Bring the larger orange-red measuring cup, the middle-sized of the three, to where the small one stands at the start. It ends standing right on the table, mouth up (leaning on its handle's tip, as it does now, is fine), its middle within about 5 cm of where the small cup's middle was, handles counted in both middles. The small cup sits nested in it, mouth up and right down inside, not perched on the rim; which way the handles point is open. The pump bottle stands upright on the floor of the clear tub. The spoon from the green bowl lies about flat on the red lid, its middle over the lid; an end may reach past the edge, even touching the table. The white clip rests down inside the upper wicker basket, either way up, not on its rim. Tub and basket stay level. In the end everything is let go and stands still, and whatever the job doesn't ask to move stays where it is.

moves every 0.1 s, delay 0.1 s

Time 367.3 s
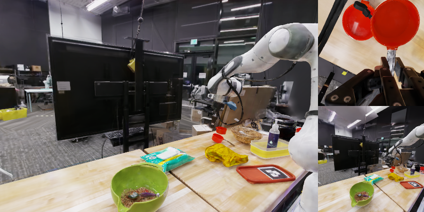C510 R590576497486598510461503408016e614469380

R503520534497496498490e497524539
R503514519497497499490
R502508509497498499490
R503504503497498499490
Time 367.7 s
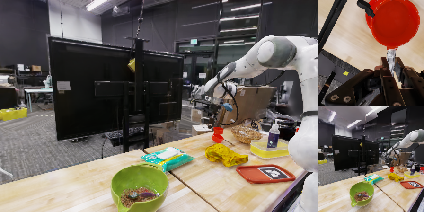C510 R590581507487599510464504407016e613474390

R503503501497498499490
R503504500497499499490
R502505500
R501505501
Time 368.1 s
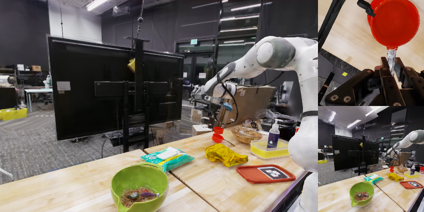C510 R590581508487599508465503406016e613475391

R500503501
hold
hold
R499499499
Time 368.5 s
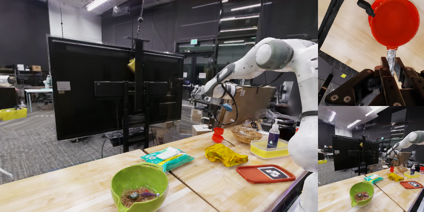C510 R591582508488599507465502406016e613476392

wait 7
R500503499
R499506499
R499509499
R499512499
R499514500
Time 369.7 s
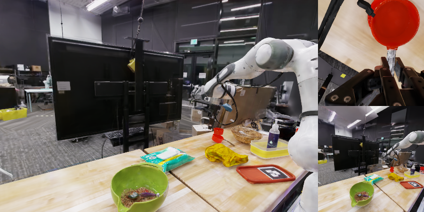C510 R590582508488599507465502406016e613476392

R499514502
R499514503
R499514504
R498514505
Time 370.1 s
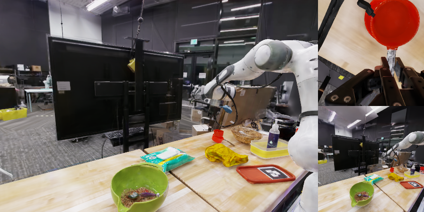C510 R590585507488599505465500406016e613477393

R498514505
R497514505
R497514505
R498512505
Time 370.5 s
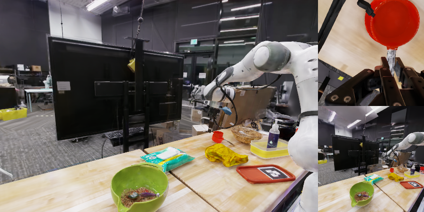C510 R590588507488599505465500406016e613478394

R497510506
R496510506
R494508507
R494507507
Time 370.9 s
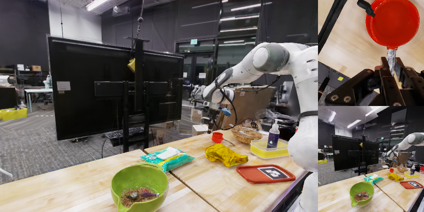C510 R590590507488599505465500406016e613478395

R495506507
R496505507
R497504507
R497504507
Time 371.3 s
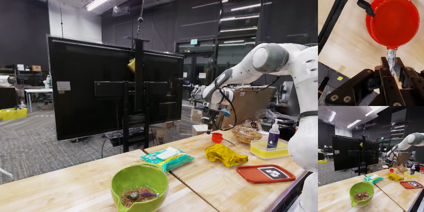C510 R589591507488599505466501406016e612479396

R497503506
R497503504
R498501502
hold
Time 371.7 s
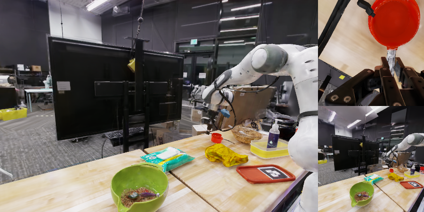C510 R588592509488599507466502406016e612479396

hold
hold
hold
hold
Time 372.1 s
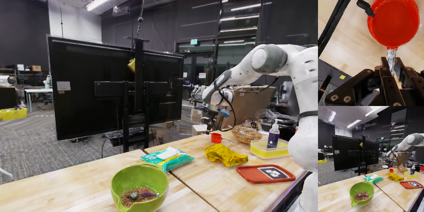C510 R588592509488599507465503406016e612479396

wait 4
R501501498
R502502496
R502504496
R503505496
R502507495
R502508495
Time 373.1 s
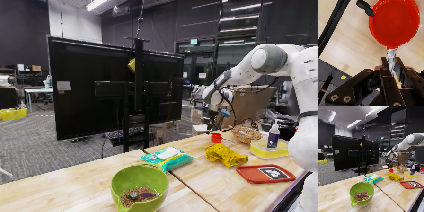C510 R589592509488599507464503407016e612479396

R501509496
R501509497
R501508498
R500507498
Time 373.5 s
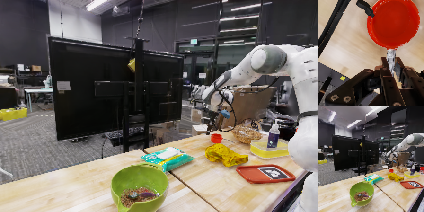C510 R589594509488599507464502407016e612480397

R500506498500499500519
R500505498500499500519
R500504498500499500519
R500504498500499500511
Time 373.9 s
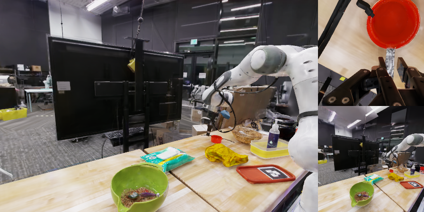C510 R589594509488599507464502407024e612480397

R500504498
R500503498
R500502499
hold
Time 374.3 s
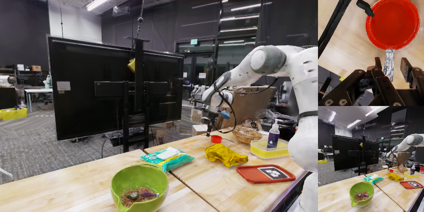C510 R589595508488599506464502407035e612480397

hold
hold
hold
hold
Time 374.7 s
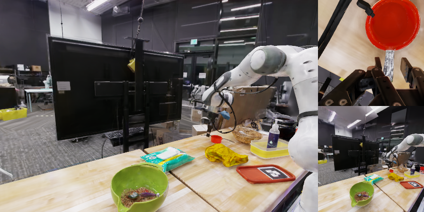C510 R589595508488599507465502406035e612480397

R500486500
R500473499
R509471497499502498540
R516472493497504496540
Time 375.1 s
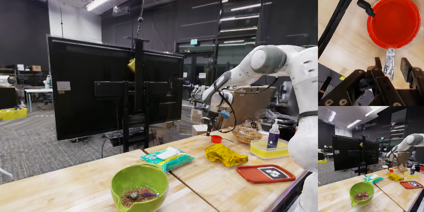C510 R589593509488599508465503406036e612480396

R521478489494506494540
R519486490494505494540
R517489491495506493533
R515491492495506493525
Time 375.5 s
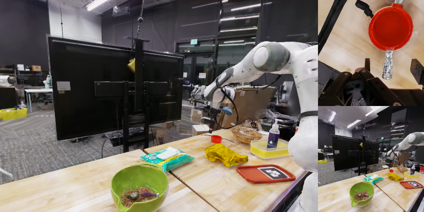C510 R593589508490599506463502407068e613478394

R515491492495506493516
R515490493495506494507
R515489493495505494500
R515488493495505494500
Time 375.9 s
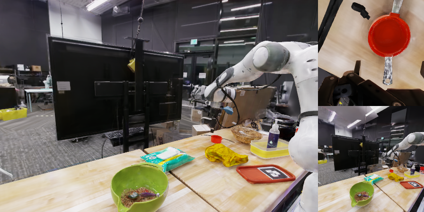C510 R596588507494600504460501408089e612477394

R515488493496505494500
R511489494496505494500
R509490494497504495500
R506491495497504496500
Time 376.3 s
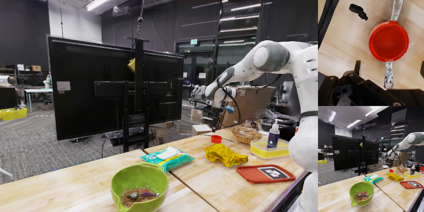C510 R598587506496600502459501409089e613477394

R506492495497503496500
R506492495497503496500
R506492496498503496500
R505493497498503497500
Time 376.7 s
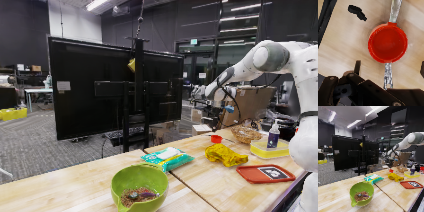C510 R599587506498600501458500409089e612477394

R503495498
R502497499
hold
hold
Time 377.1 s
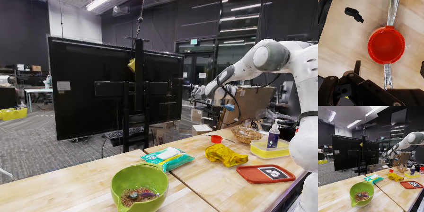C510 R600585505500600500456500410089e612477393

hold
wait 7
R505516498
R510529495
R510530496
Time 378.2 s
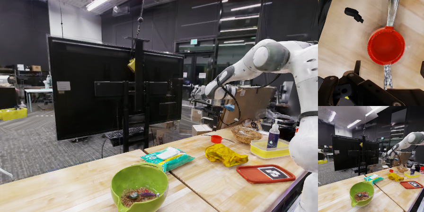C510 R600586504500600499455499411089e612477394

R508530500
R504526504503499501500
R502522505503498501500
R501520505503498502500
